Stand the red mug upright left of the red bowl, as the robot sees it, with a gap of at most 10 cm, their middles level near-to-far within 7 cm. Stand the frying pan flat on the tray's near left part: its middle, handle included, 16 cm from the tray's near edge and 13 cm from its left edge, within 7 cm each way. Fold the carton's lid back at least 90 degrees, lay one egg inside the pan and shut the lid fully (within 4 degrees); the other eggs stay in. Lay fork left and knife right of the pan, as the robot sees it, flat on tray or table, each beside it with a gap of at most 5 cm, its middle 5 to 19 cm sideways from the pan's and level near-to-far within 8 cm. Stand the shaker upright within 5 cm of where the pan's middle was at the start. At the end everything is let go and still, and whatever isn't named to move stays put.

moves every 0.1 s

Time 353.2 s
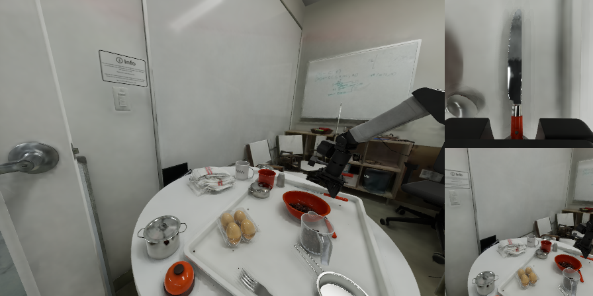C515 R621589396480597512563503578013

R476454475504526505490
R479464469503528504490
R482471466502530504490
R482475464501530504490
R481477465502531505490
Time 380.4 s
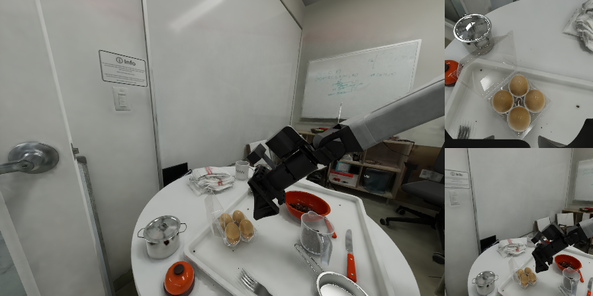C515 R524571344437573527539499592057

R484531509499497499500
R488534508498497498500
R491530507498498498500
R492525506498498499500
R492521506
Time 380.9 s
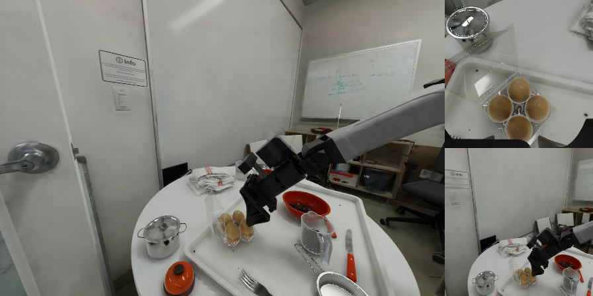C515 R520578345438574526537498593057

R493521506
R494522505
R496522505
R496523505
R495522505
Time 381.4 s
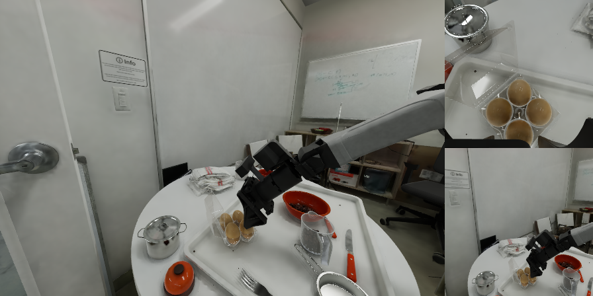C515 R519580346438574526537498593057

R495520505
R496518504
R497516504
R498515504
R498515504
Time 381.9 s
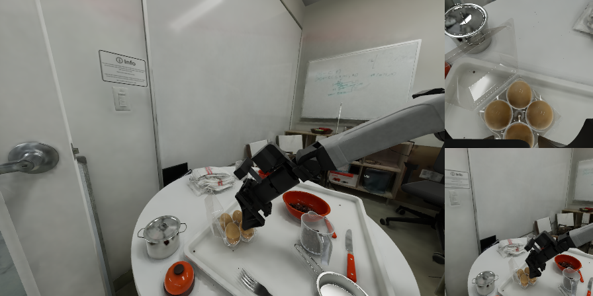C515 R518582346438574526537499593057

R500514503
R499509501
R498502500
R496496500
R497496500
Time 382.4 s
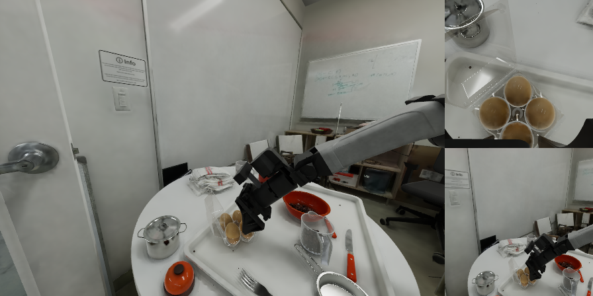C515 R518586347438575524536500593057

R498497500
hold
hold
R500499499500500500474
R500499500500500500474
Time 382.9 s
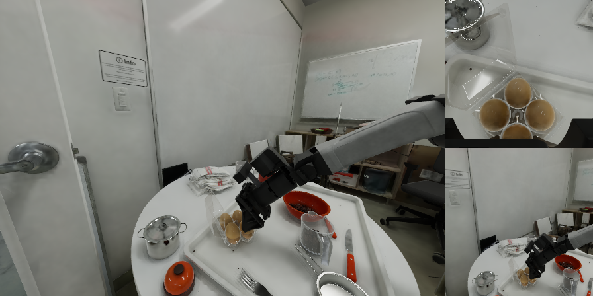C515 R518586347438574524536500593040

R500499500500500500487
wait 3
R499495500500500501506
R499491500
R498483501501500502500
R497475501502500503500
R497464501502500505500
R497454501503500506500
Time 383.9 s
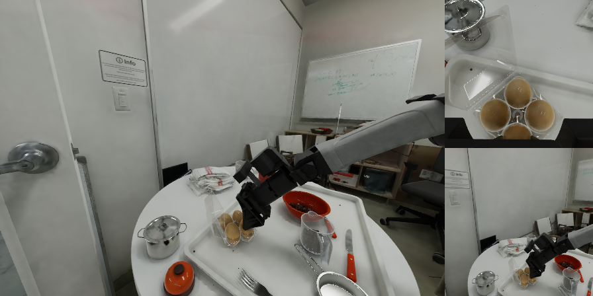C515 R518584347437574524536500593035

R498445501503500507500
R497442501503500508500
R499456500502500506500
R501473499501500503500
R504486498
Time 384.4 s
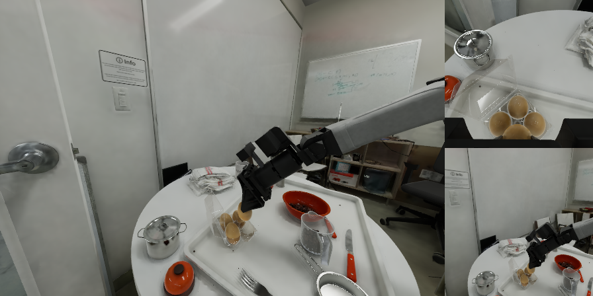C515 R516570348432569526536500593035

R505492498
R505492498
R504492498
R503491499
R501489499
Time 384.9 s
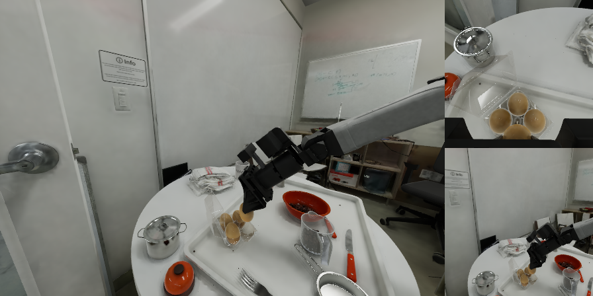C515 R517570347433569526536500593035

R500490500
R500495500
hold
R501504500
R501504500
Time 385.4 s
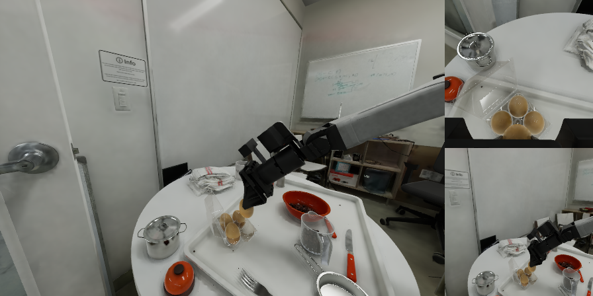C515 R517567347432568526536500593035

R501504500
R500504500
R500503500
R500503500
R500503500
R500503500
R500503500
R500503500
R500503500
R500503500
R500503500
R500503500
R503499497
R506496494
R514493488500499498500
R518484482500498498500
R520473476500498500500
